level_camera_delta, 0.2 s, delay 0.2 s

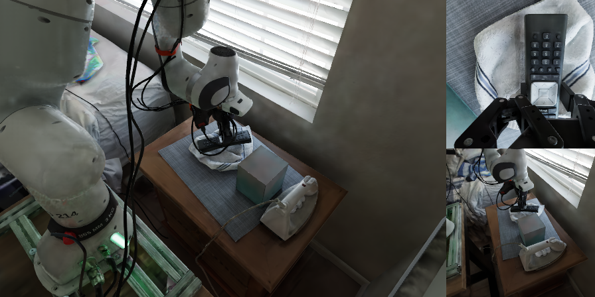R -1 725 672, 0 100 1, -21 -1 98, 46. Camera 792, 0 76 66, 100 0 0

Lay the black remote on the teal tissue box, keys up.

R523395453498500501480
